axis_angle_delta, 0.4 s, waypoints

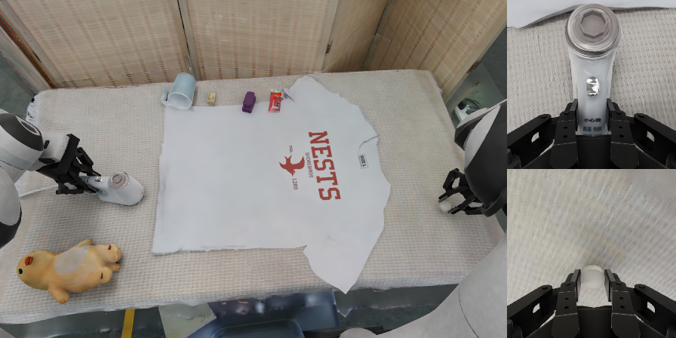R 344 -575 41, -7 21 -98, -92 -40 -2, 28. L 492 390 68, -7 -36 -93, -99 17 1, 28. Camera 94 -10 844, 45 -5 -89, -10 -99 0

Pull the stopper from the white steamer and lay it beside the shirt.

right position: -0.2 -0.5 -1.6; rotation: -0.19 0.94 0.27 1.2; gripper: 0.0
left position: -0.1 -0.3 0.2; rotation: -0.79 -0.31 0.53 0.7; gripper: 0.0
